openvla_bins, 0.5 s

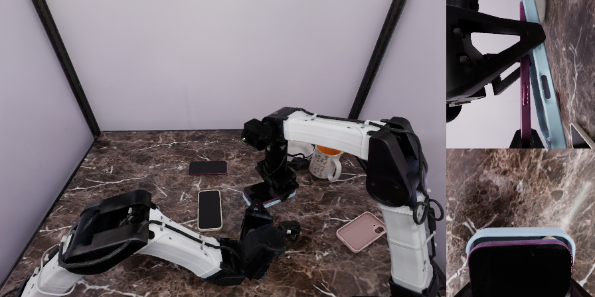R 159 122 732, 15 73 67, 43 56 -71, 75. L 93 154 669, 16 -55 82, -11 81 57, 8. Camera 666, -1 -76 -64

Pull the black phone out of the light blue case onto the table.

129 128 130 128 129 128 148 129 129 127 127 129 129 0
